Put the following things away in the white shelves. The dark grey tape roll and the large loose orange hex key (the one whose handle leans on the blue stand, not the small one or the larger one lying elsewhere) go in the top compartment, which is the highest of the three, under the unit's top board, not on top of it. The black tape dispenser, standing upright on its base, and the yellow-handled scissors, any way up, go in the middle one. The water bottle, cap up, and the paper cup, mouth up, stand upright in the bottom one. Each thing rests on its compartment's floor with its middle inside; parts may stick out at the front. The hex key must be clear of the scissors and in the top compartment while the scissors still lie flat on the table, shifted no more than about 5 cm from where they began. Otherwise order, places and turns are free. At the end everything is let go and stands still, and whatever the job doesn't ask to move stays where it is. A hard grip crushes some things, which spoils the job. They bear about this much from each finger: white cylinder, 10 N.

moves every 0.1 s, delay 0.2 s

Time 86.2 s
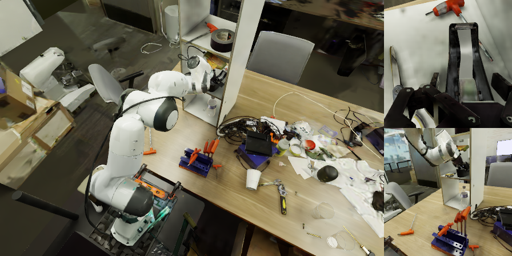C557 R543722486544576547568505427077e464637359

R497497496
R496494495
R490488488
R484483482
R473481468
R464480456
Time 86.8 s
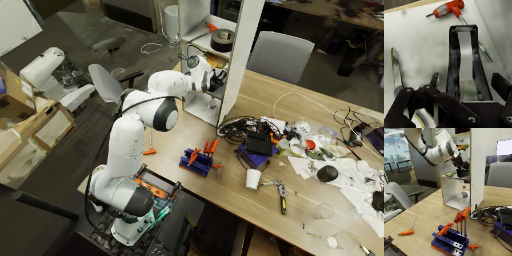C557 R542719485545575548568506427077e462634356

R457484443500502501500
R453488433501503502500
R463496432504511507506
R473502433508518512506
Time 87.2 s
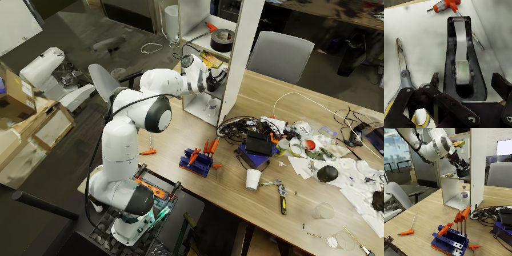C557 R534715475546576546567504426077e457626350

R492508440512529517505
R507512447515537520500
R517515452517543522500
R521516455518546523500
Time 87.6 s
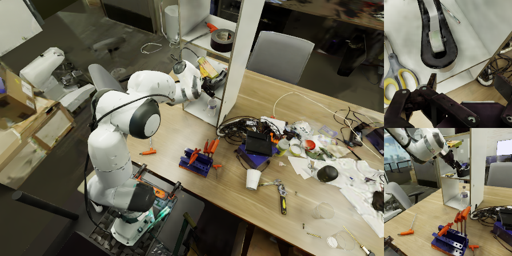C557 R530716458547579540544518412083e452619341

R522516456518547523500
R521515457518548522500
R522515458518549521500
R522514459518549521500
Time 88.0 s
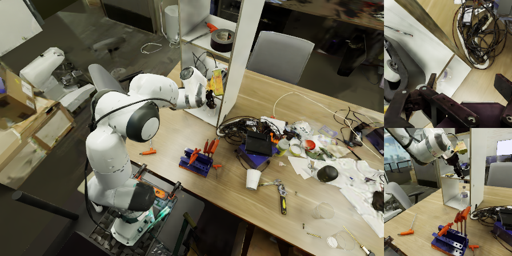C557 R539722444547583531493539408083e453618339

R524514460518549520500e506499495
R525514462518549519500
R527515461518549518500
R528516462518549518500
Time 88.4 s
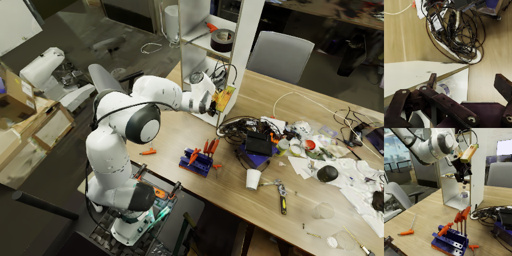C557 R547727432543587522442546433083e454618338

R528518461517550517500
R528520460517550516500
R528522459516550515500
R527524458516550515500
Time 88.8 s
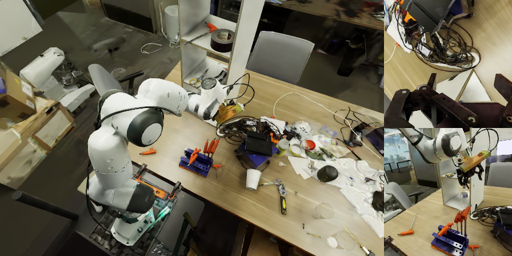C557 R555732419537592516410540480083e457618337

R526526456515551514500
R526527456515551514500
R526529455515552513500
R526531455515552513500
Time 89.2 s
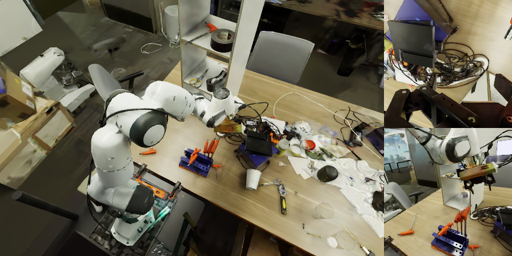C557 R562739405529595513409524534083e460620338

R526533454514552513500
R525534454513552513500
R526535456513552513500
R526535457513552512500e527517507
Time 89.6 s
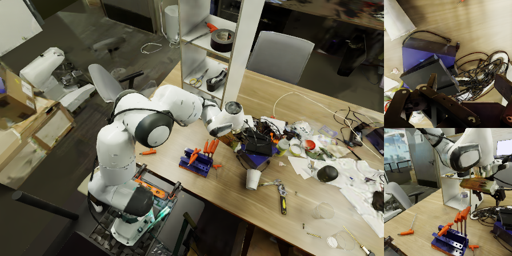C557 R567749390521597513438503578083e465623340

R528535459513553512500e529519507
R529535461513553512500
R530534462513553513500
R530534463512553513500
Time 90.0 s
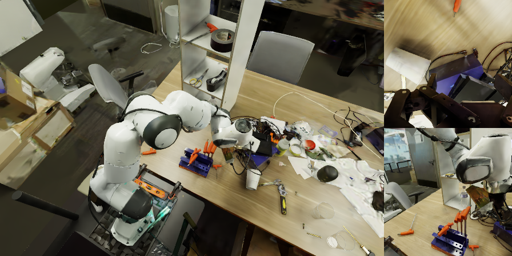C557 R572761374514598516496485599083e473627341

R531534464512553513500
R532533465512554513500
R532532466512554513500
R533531465512554513500
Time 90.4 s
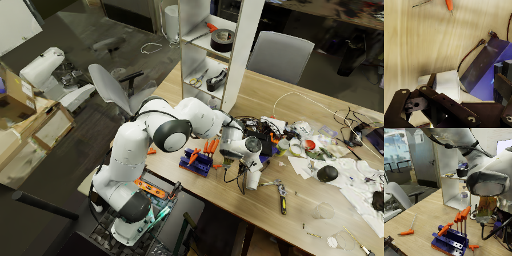C557 R576769363509597521544478587083e480632341

R533529466512554513500
R533528466512555514500
R534526467512555514500
R534525467512555515500
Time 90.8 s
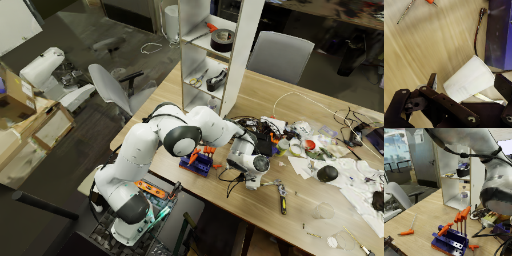C557 R582778353507596528587481546083e489639340

R533522469511550513500
R532520471510546512500
R527516478507535509500
R523512484505526506500
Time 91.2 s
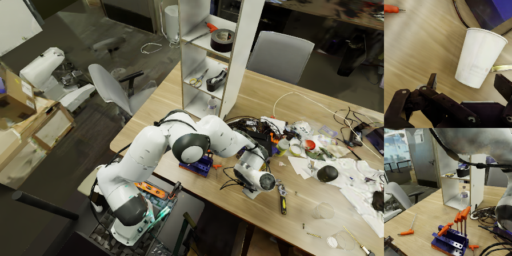C557 R588785343508593536599496489083e496645337

R519507491503516503500
R515504495501509500500
R513502496501505498500
R511501496500503498500e503505499
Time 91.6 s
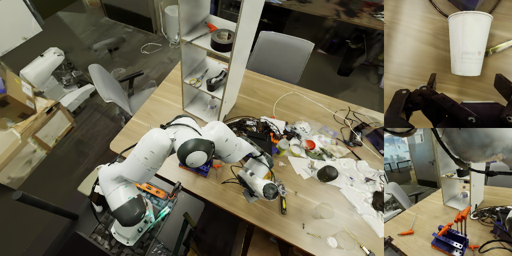C557 R591787341508592538596502473083e499648336

R511501495500502498500
R510501495500502498500
R509502495
R507502496
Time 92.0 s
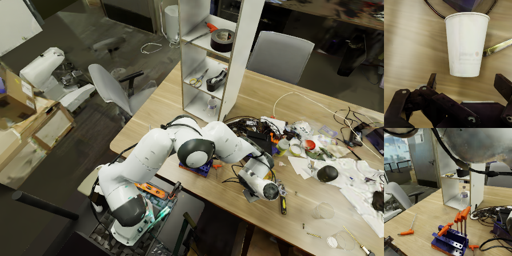C557 R592787341509592538596502472083e500649336

R504502497
R502502499
hold
hold
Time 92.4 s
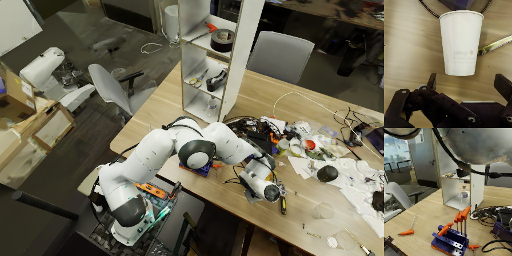C557 R593787340510592538596502471083e500650336

hold
hold
hold
hold
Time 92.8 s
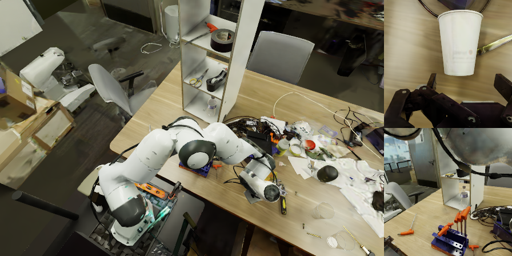C557 R593787340511592538596501470083e500650336

hold
hold
hold
R499503501500500500495
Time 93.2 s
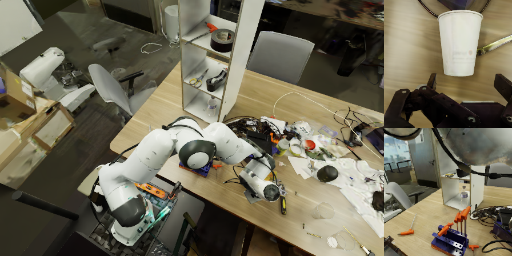C557 R594788340511592538596501471083e500650336

R500507503500500500495
R501519507
R502530510
R505540513
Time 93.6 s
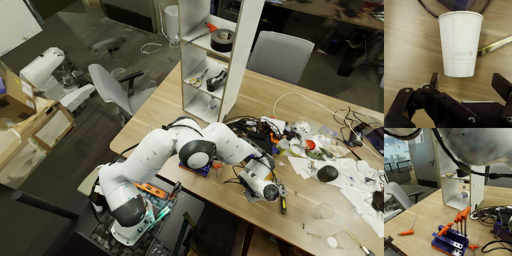C557 R593788341511592538596501471078e501651337

R507546514
R510544514
R512539514
R514529516
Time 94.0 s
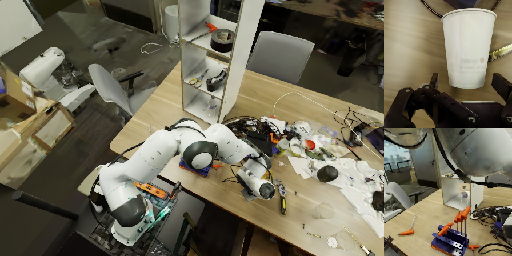C557 R593799346511592538596501471078e503658339

R515521519499501500500
R515512521
R514506523
R512504521
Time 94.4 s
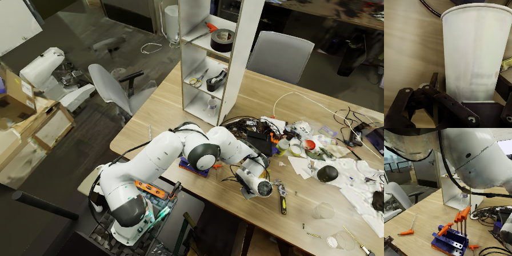C557 R595807351511592537596500472078e505665341

R510504519
R507505514497501501500
R505506511497501502500
R503506507497501502500
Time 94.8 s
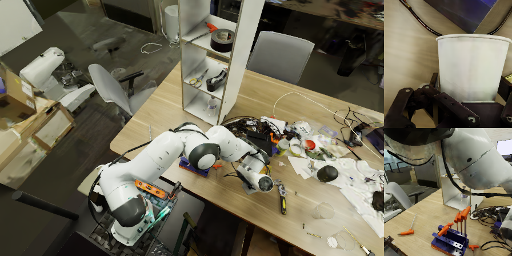C557 R598807358512592538596499472078e505667342

R503506503497501502500
R502505500497501502500
R501505499497501502500
R500505498497501502500
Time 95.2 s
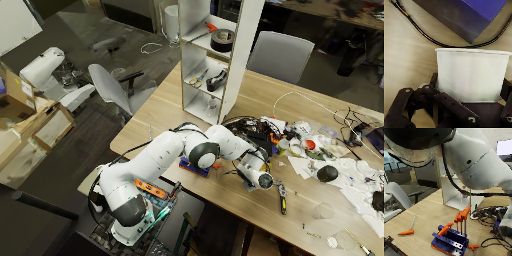C557 R599807360512592538596499472078e505669343

R500505498497501502500
R500505498497501502500
R500505499
R499505499
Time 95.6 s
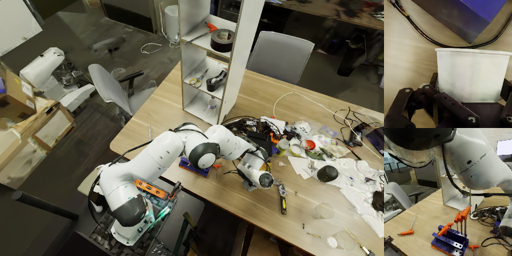C557 R599807360511592537596500471078e505669343

R499504499
R499504499
R499504499
R499504499
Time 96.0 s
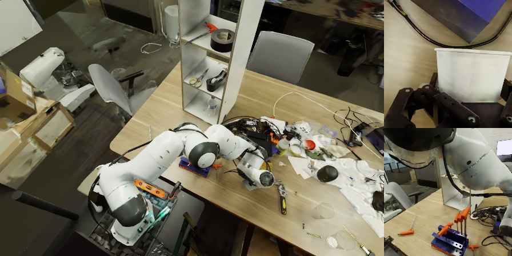C557 R599807360511593536596500470078e505669344

R499504499
R499504499
R499504499
R499504499
R499503500
R499503501501500500500
R500501502503500500500
R501499504505500499500
R501495505510500498500
R502491506514500496500
R501484505521499494500
R499478504525499493500
R496468501529498492500
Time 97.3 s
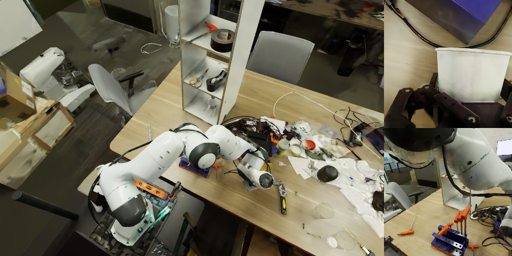C557 R601806360515589543595499469078e507668340

R493461499532498491500
R492452498533498490500
R491444497533498488500
R492438498530499488500
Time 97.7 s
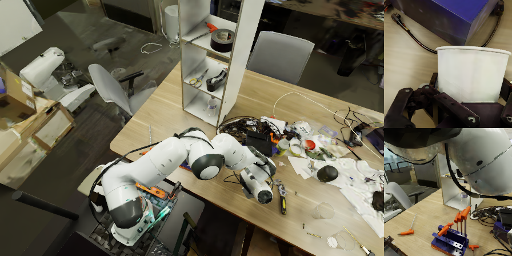C557 R601802359518576562595502469078e510666331

R493434500528500488500
R494439503522500490500
R494446505517500491500
R494457506512500492500
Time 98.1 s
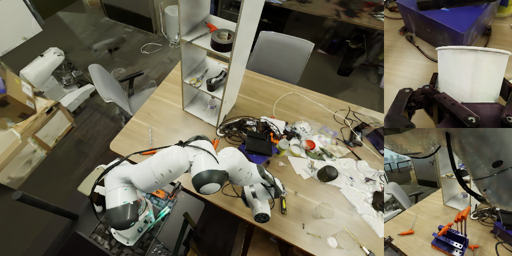C557 R600792356522555580596504471078e512662320

R495465507508501493500
R495471506506501494500
R496473505506501495500
R497473503505501495500
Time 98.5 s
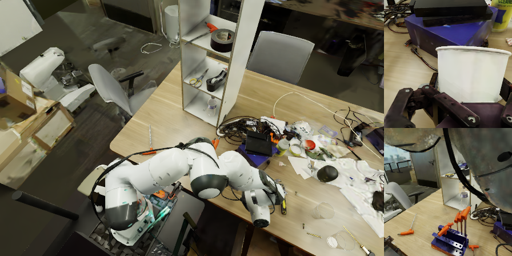C557 R600789357523552583596503472078e512660317

R497473502505501495500
R497475501504501495500
R496481499503501496500
R496489499
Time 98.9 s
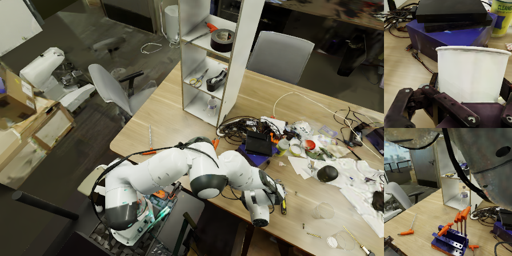C557 R600785358524549584596501471078e511658317

R496496499
R498502500
R500504501
R502505501
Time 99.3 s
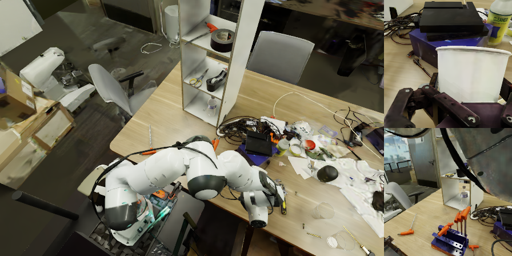C557 R598781358526546585596500471078e510655315

R503504501
R503504500
R503504500
R503504500
R503504500
R503504500
R504497502501500500500
R504489505502501500500
R504469511505502498500
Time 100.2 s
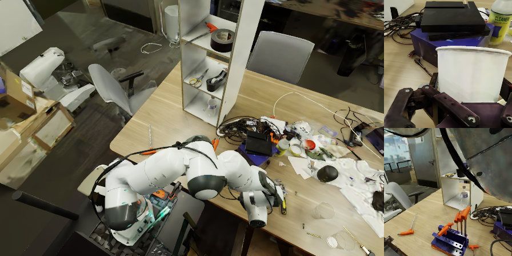C557 R598781358526546585596500471078e510655315

R503452518508503498500
R499430525511505496500
R493415530514506496500
R481409534514505496500
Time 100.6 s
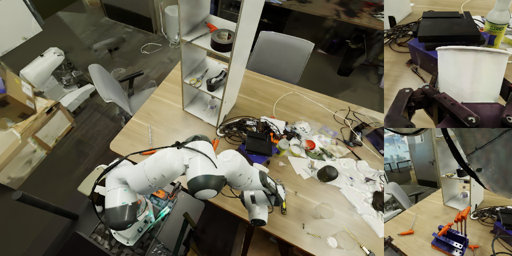C557 R602770364531538587594499467078e507650315

R471409536513504496500
R459416539510499497500
R449424543507496498500
R438435547502491500500
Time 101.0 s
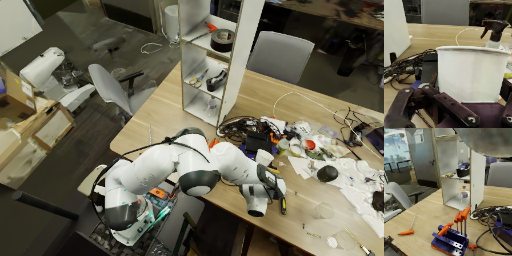C557 R601749374535525590593499464078e501640316

R432444550499488501500
R425456552497486502500
R422466553495484503500
R420479553494485504500
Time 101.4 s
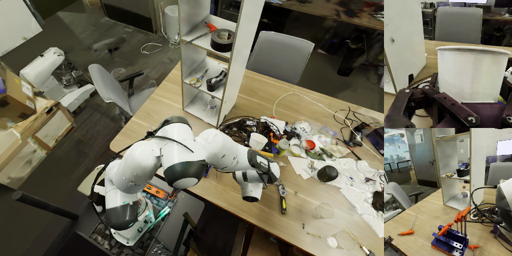C557 R586731391526520594597498474078e490629318

R421488553493487504500
R422498555494490504500
R424504556495492503500
R428511557497497503500
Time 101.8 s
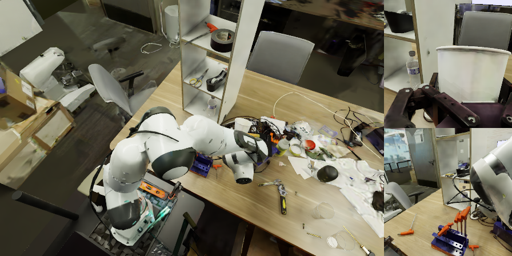C557 R562726413510523597599499490078e480623322

R432517557498500501500
R435524556499501500500
R438530556500502500500
R442537555
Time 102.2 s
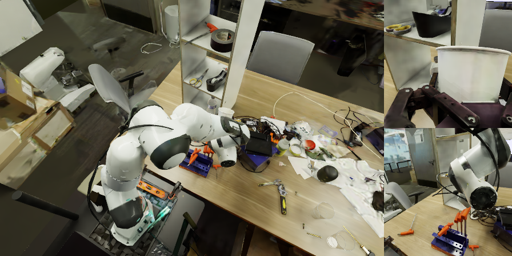C557 R545730430508522597600500492078e477623328

R445544555500502499500
R448550555500502499500
R451553556500502499500
R452557555501502499500
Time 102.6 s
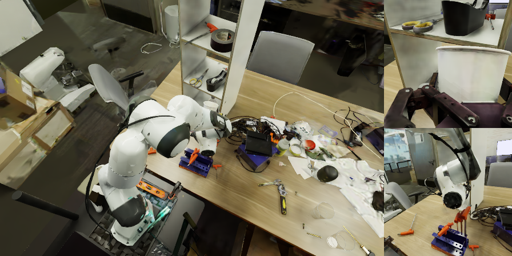C557 R526740448510520597599501490078e476627338

R452559554503502499500
R451562549505503499500
R450566545506503498500e519563543
R457564542506504498500e520567538
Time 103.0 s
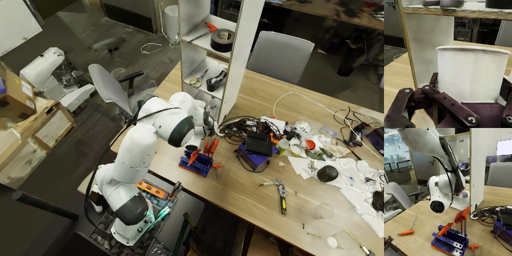C557 R507758465513517598599501487078e480641351

R465561540506504499500
R485549543505503499500
R499538546504502499500
R515524551503501499500e512552514
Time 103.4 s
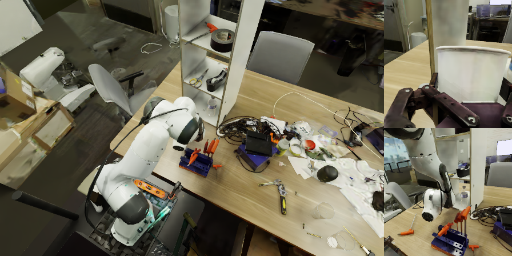C557 R497775475517512598599501483078e484657361

R524514555e512548509
R530511556
R532511555
R530513552
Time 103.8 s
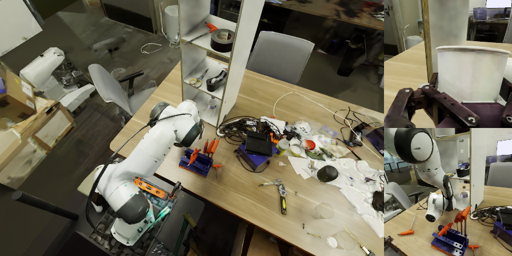C557 R502779488519509598598500480078e486669365

R526516550e500554509
R517519543499497502500e498553508
R512521536499497502500
R508523525499498502500
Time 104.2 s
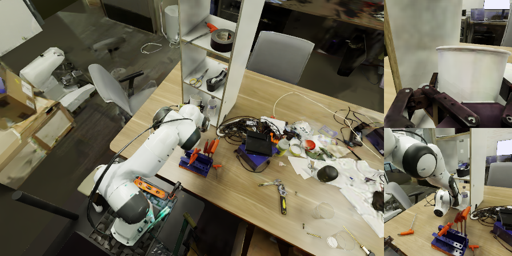C557 R512781502520509598598498480078e486682367

R505523517499498502500
R500521512499497502500
R496519510499497502500e497527501
R494515506499496502500e500520499
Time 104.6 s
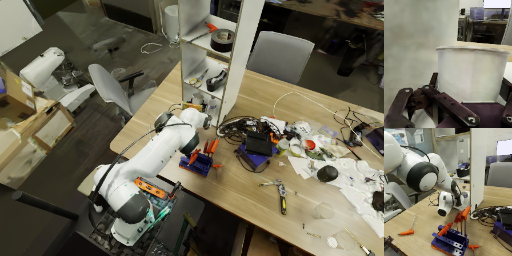C557 R516786505521509597598499479078e486691368

R495512503499497502500
R496509497499497502500
R496510492498497501500
R494510488498497501500
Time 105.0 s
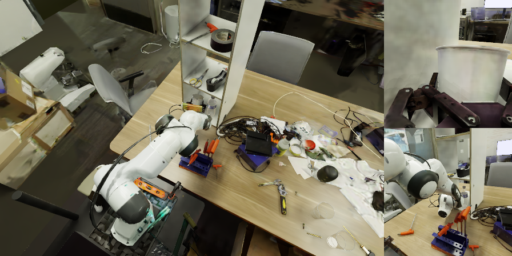C557 R515788507520508598598499480078e486695368

R493510483498498501500
R492510480498498501500
R491510477498497501500
R492504481499497500500e516491487
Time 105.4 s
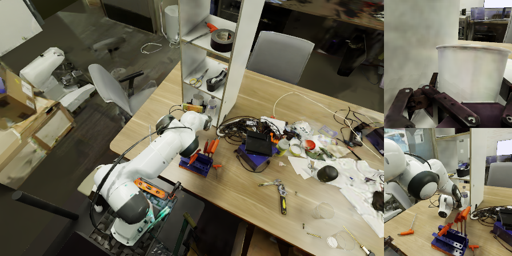C557 R515789505520509598598500480078e487695367

R491498486499497500500e515490488
R490495491500497500500
R490495494500497499500
R489496495500496499500
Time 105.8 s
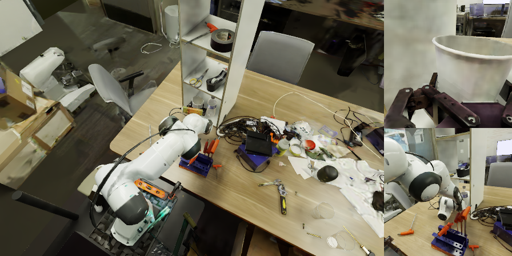C557 R516791501521510597598501479078e489694365

R489496496500496499500
R489496496500496499500
R492496496500497500500
R495496497
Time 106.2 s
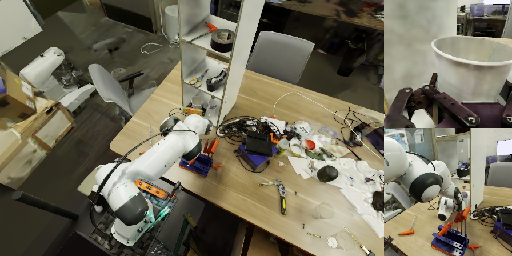C557 R514792500519509598598500480078e491694364

R498496498
R499496499
R500497500
hold
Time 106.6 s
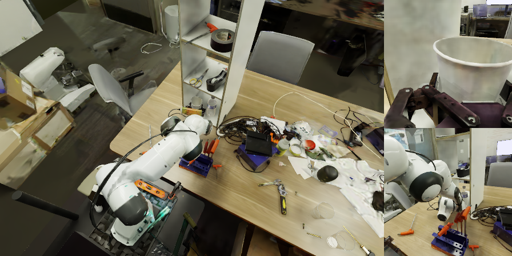C557 R513790500518509598598500482078e491693364

hold
R500502500
R501503500
R501502500
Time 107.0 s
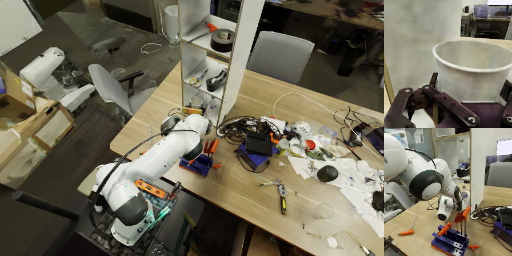C557 R513790499518510598598500482078e491692363

R501502500
R501502500
R501502500
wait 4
R500501501500500500505
R500501501500500500505
hold
hold
hold
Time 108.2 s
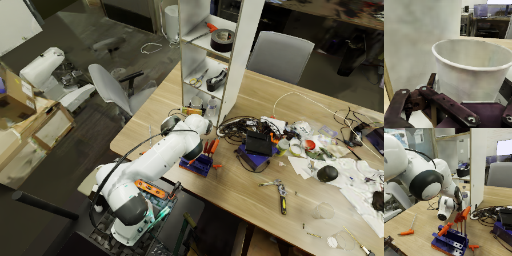C557 R513790499518510598598500482083e491692363

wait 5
R500500499498500500500
R500500497497500500500
R499499490493500501500
R498499484489500502500
R496495476485500503500
R495491469482500503500e512455486
R491485462481499502500e513446482
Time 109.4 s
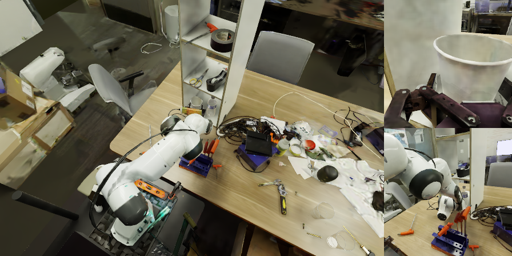C557 R512792498517516597599501483083e492689363

R487480458481498502500
R479473455482495501500
R472467454483493501500
R466460456485491500500
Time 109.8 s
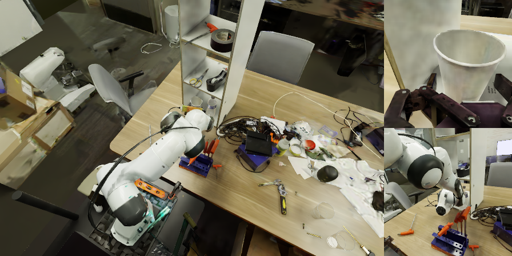C557 R511790490515533593599502484083e493678361

R463454458487490499500
R463453463490490499500
R465453467492490499500
R471462472494492499500e487450483
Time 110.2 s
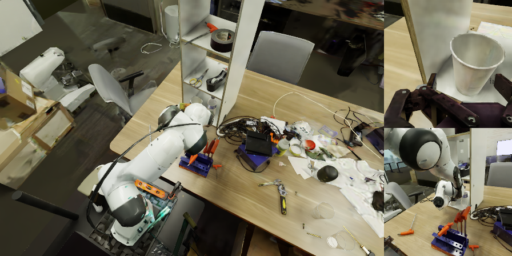C557 R502779481506545589600501493083e493663356

R477470477495493499500e487460487
R483480481497495499500
R488487486497496499500
R490492489498497499500
